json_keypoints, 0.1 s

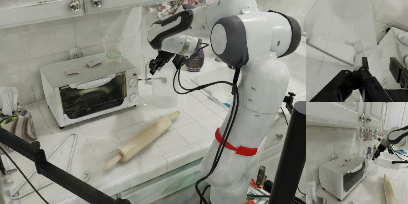R 553 -220 187, 50 2 -87, -12 99 -5, 40. Camera -347 642 823, 61 -58 -54, -69 -73 0
{"arm": {"points": [492.8, -222.7, 290.7, 556.3, -249.9, 188.2, 549.2, -190.8, 185.4]}}

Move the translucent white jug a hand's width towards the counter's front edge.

{"arm": {"points": [492.9, -222.6, 290.8, 556.2, -248.1, 188.2, 549.6, -192.5, 185.6]}}
